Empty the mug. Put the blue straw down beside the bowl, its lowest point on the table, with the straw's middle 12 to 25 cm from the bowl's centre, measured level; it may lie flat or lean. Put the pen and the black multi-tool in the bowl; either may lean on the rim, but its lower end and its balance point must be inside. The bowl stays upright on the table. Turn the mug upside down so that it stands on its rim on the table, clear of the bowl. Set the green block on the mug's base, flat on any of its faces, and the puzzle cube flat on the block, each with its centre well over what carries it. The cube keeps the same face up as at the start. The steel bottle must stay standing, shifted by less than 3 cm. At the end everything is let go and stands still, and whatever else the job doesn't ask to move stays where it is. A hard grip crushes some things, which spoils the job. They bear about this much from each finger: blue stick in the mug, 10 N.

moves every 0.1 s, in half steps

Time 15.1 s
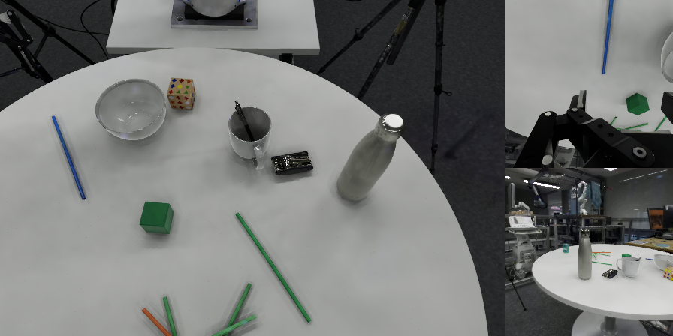C562 R392622362525587456587500550081e460507450

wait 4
R516504491503494500500e502500496
R564514465510480503500e512502486
R628526435519462509500e526504474
R688538409523446516500e544506465
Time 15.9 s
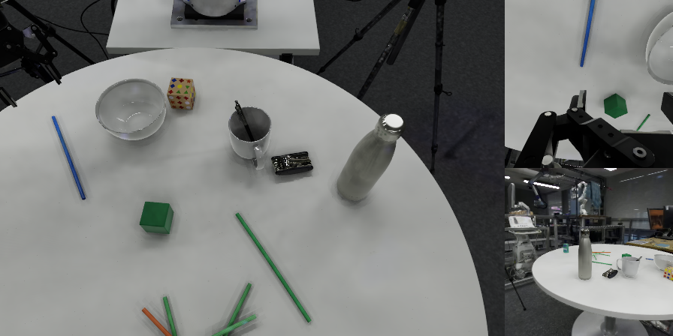C562 R412626352530591470574498567081e463507446

R728542411523434523500e554508462
R756540426522426528500e564508465
R772534446516422533500e571508472
R781530469509420533500e574508480
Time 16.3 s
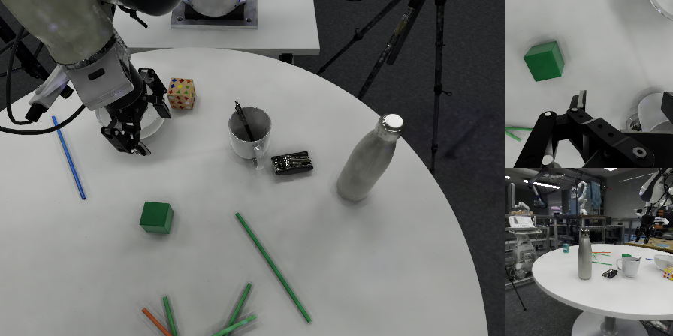C562 R469634339519598498524498597081e477509440

R772528495503422532500e572508488
R747520515498430528500e567508495
R711510525493442522500e557506501
R657506529493456515500e541504506
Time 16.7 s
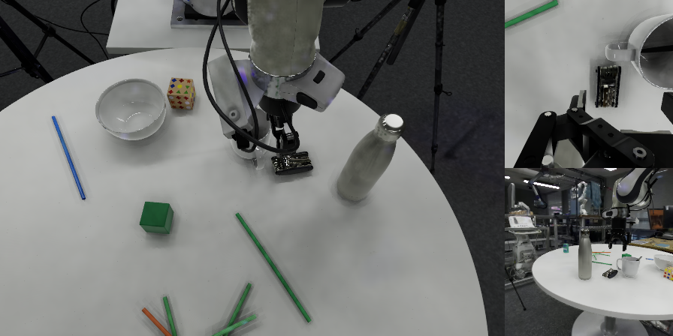C562 R516638342502600502478499598081e490510439

R584504519496476508500e521502502
R524502503498492504500e506502498
R494498495
R495498496
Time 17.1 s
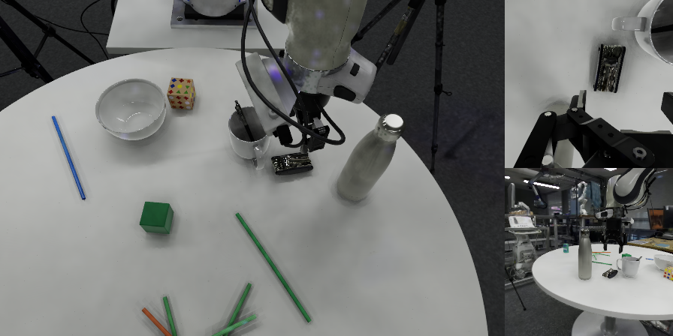C562 R526639344498600500468499595081e493511439

hold
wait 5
R502524499500504500495
R502548499500508500495
R502572496499510498489
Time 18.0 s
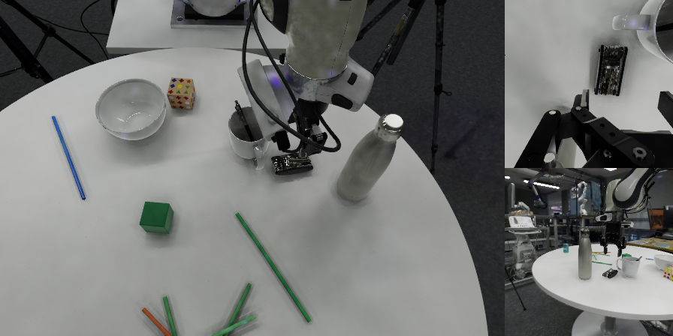C562 R526645344498600500472499596075e494513436

R502574496499512498493
R500558497500510500494
R500556497500506500500
R501558494500504500500
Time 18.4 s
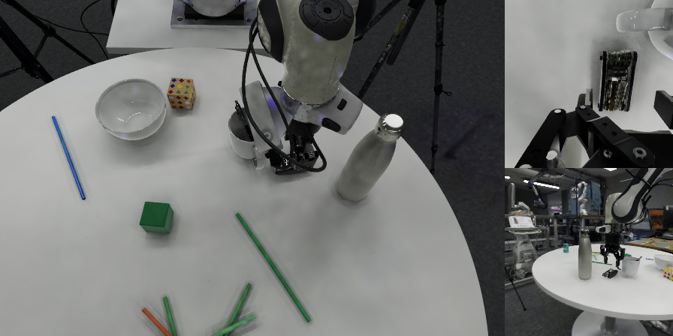C562 R527658344498600500477499597069e496518429

R500558497
R500552497
R500534497
R500526497
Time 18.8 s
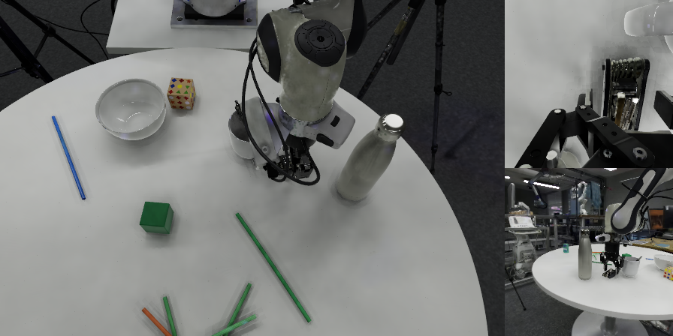C562 R526668344498600500478499598069e498523424

R500512497500500500460
R502504499500500500460
R502498499500500500460
R500500500500500500460
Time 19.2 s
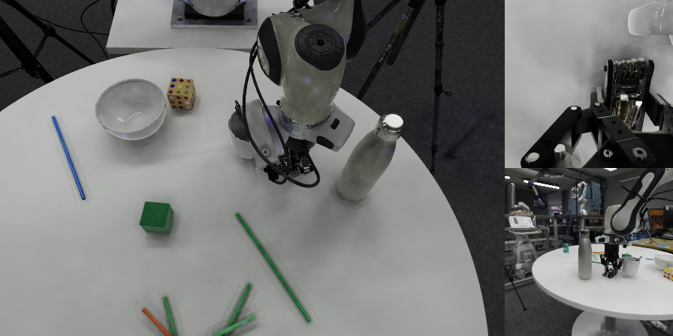C562 R527669344498600500478499598045e499524423

R500500500500502500460
R500500500500502500460
R500500500500500500460
R500500500500500500460
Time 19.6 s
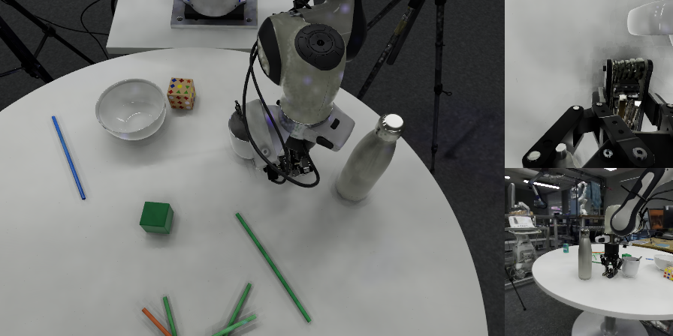C562 R527669344499600500479499598043e499523424

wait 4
R496474501
R494448502
R489410505
R489396508
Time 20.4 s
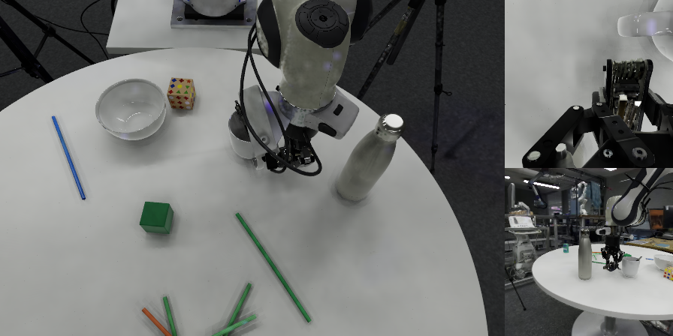C562 R526656344499600500479500598043e496518430

R487394509
R489398508
R492398506
R492396503
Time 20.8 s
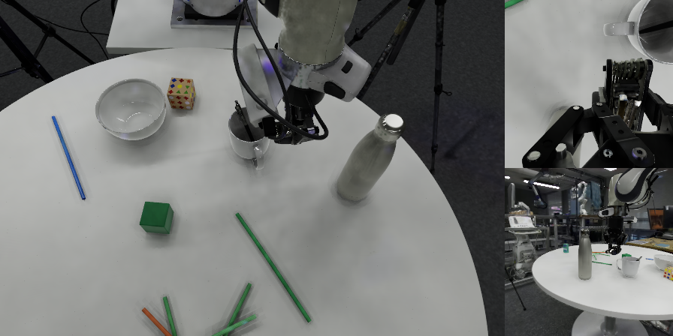C562 R524634345499600500479500598043e492509442

R494396502
R496396501
R497440500
R497482500
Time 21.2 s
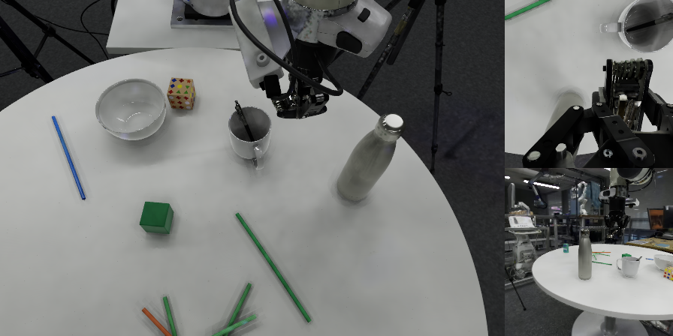C562 R524617345499600500479500598043e489505450

R497512500
R498506497
R498494497
R497496500
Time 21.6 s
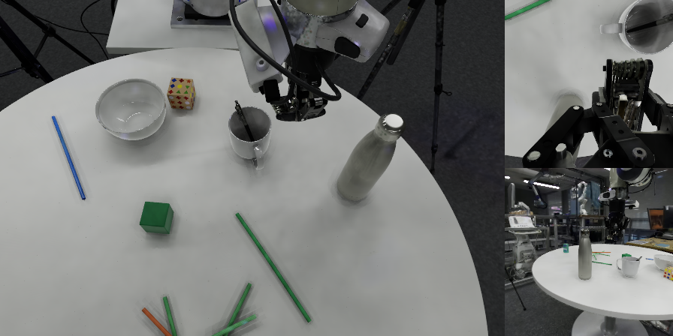C562 R524619345499600500479500598043e489505449

hold
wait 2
R484504499500502500490e496498501
R441514495500512500490e487498502
R380526496500524500490e472494505
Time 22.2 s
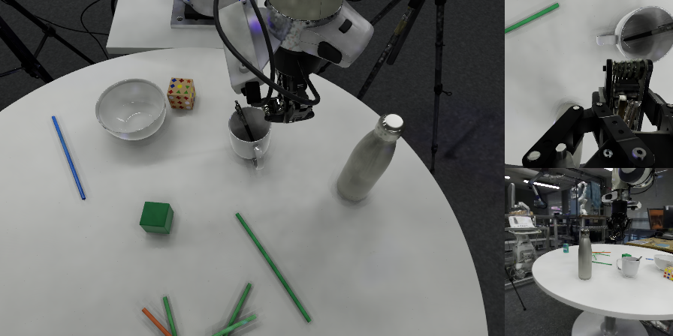C562 R515620344498600501485499599043e487505449

R329538503497534500490e461492510
R302544521497542500490e455490517
R294550544498546501490e456490521
R296550565500546500490e460492523
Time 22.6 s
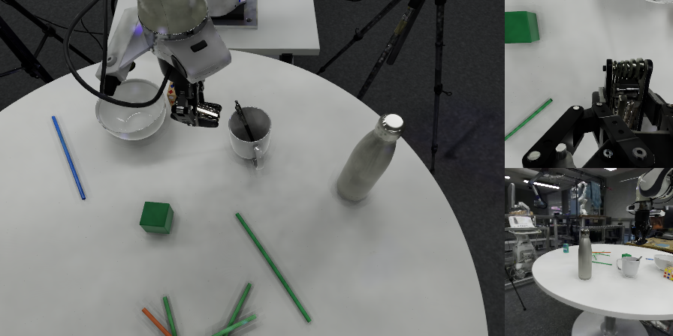C562 R473630351498600501518499598043e478503452

R312546581497544500490e465492527
R338542589497542500490e470492531
R374534588497536500490e478494528
R410526570500528500490e485496520
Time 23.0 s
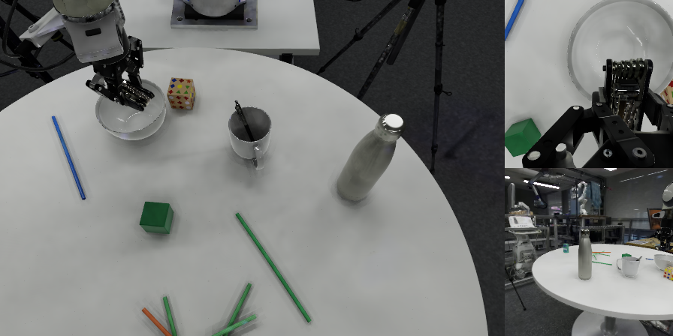C562 R440638369499600501546499589043e472502457

R453514541500516500490e494498512
R488504514e498500504
hold
hold
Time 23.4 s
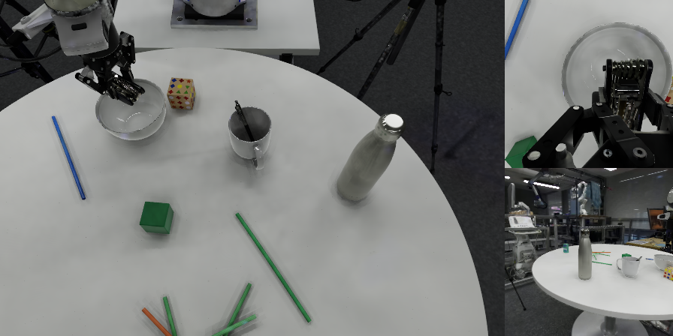C562 R436639372499600502550499586043e471502458

hold
hold
R500524500
R500548500
R500572497
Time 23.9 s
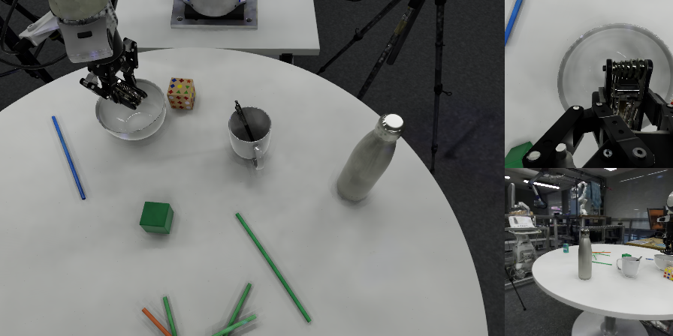C562 R436645373499600502550499586043e470503454

R501576494
R502544496
R500534497
R500534497
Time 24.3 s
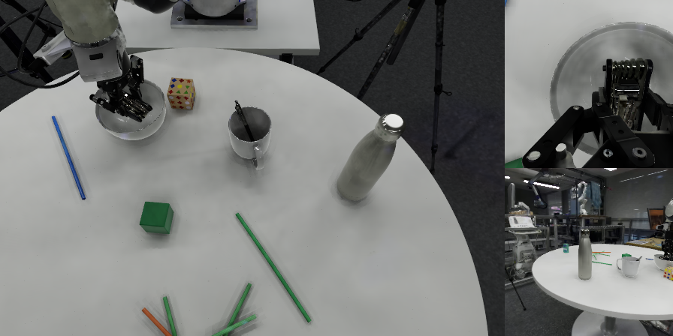C562 R436654373499600501550499586043e467506447

R500552497
R499554496
R499536496
R500524497
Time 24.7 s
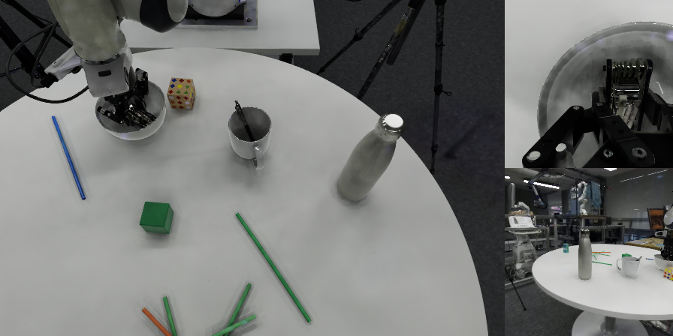C562 R436664373499600502551499586043e464510439

R500514497499500498514
R500506497499500498514
R500500497500500500514
R502500499500500500508
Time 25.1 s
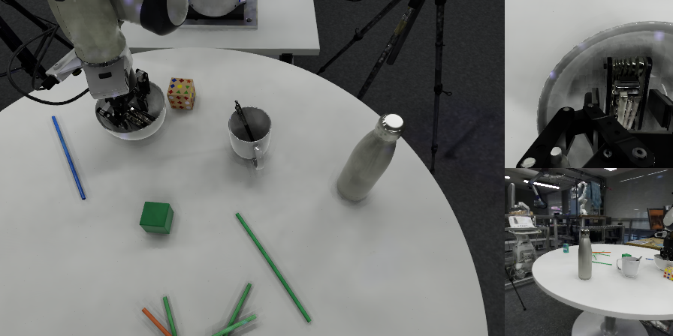C562 R436665372499600501551500586057e463511438

hold
hold
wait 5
R500472500
R500446500
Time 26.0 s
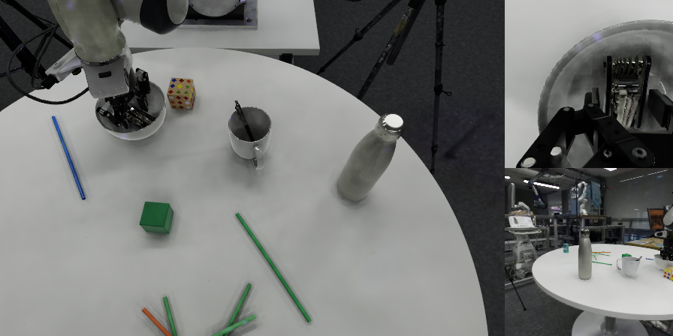C562 R436663372499600501551500586057e464510441

R501406502
R501390504
R501386504500500500514
R499390506501500502514
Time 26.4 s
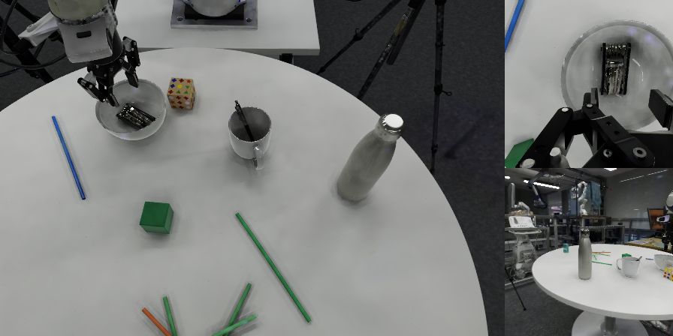C562 R437640372499600500550500586064e470503456

R499440506501500502512
R498484504
R498512501
R497504500
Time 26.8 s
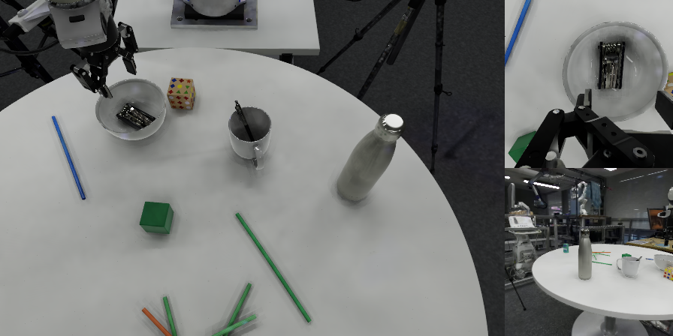C562 R437636372499600501550500586071e472501461

R497496500
hold
hold
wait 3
R515496494499502498500e504500502
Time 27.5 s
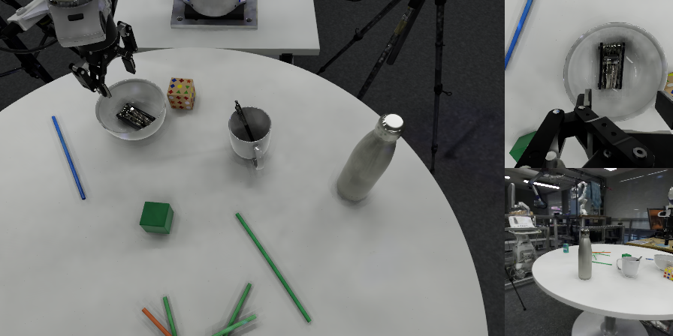C562 R436635372499600501550500586071e472501461

R551486479493510497500e512496514
R603472462485518493500e523492530
R648458460480524489500e532490549
R669454469479528483500e530490560
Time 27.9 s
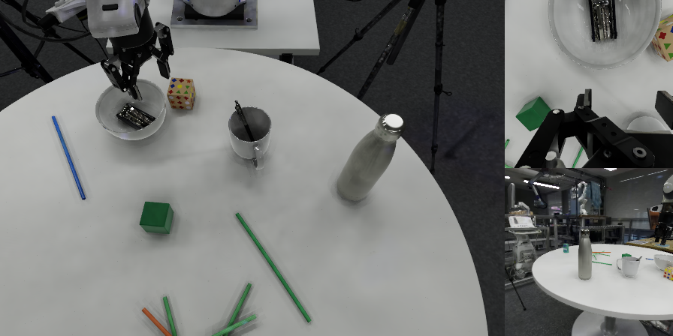C562 R460629365504599490563505578071e477500467

R673452481481530479500e520494564
R665456494484530477500e511496561
R644460507488528479500e503498557
R607470513492522481500e498500546
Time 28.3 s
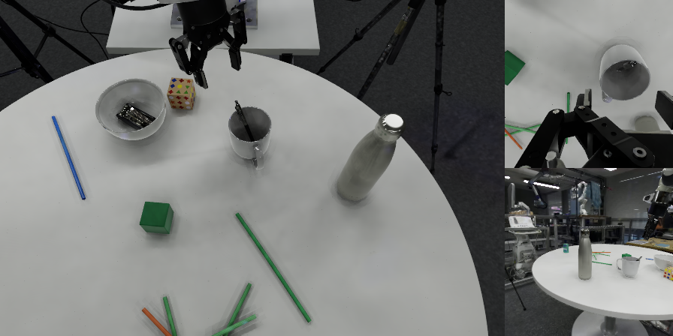C562 R490621363514597479577503564071e479499478

R562482512495512486500e498500528
R520494503498504494500e498500511
hold
hold
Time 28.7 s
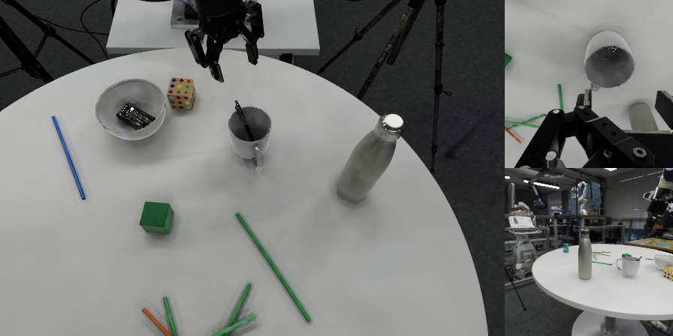C562 R497619365518595476581499559071e479499481

hold
hold
R495528506500500500482
R490556514500500500482
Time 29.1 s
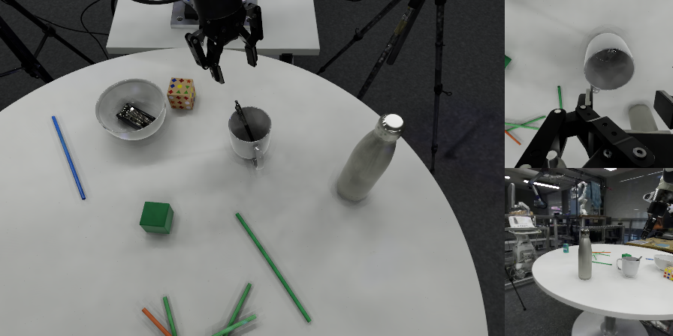C562 R497622365518595476581499559063e479499479

R489576515498502501462
R491570511498502501472
R494562509499500498480
R499558498499500498489
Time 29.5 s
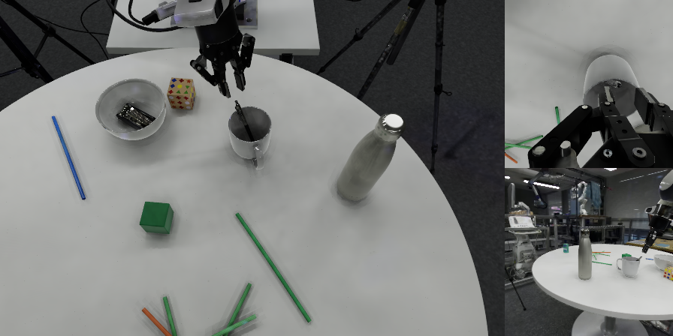C562 R495637368518595476581500559030e480500468

R508558487
R513546484
R508534487
R501510494499500498472
